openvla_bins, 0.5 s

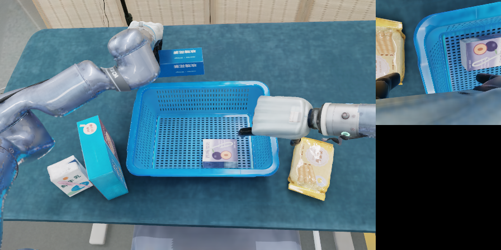R 177 27 651, 5 51 86, -98 -15 15, 96, tips -12 73 136, -19 155 139, -24 80 87, -36 83 68, -53 81 63. L -79 -164 766, 24 57 78, 0 -81 59, 46, tips 3 90 123, 19 130 142, 23 75 89, 35 81 71, 51 82 61. Camera 712, -7 -54 -84

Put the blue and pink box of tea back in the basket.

184 133 124 128 128 141 249 128 127 129 128 129 128 128 128 128 128 128 128 128 128 128 163 165 100 125 132 131 0 128 128 128 128 128 128 128 128 128 128 128 128 128 128 128
